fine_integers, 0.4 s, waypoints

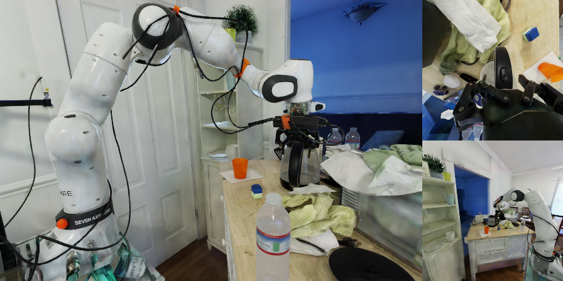R 316 630 151, -6 18 -98, -98 -20 2, 88. Camera 615 -129 385, -69 70 -21, 72 69 -5
31565,63024,15128,-23518,19161,2418,8760

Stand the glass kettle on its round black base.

31827,63889,14698,-23291,19000,2419,8760
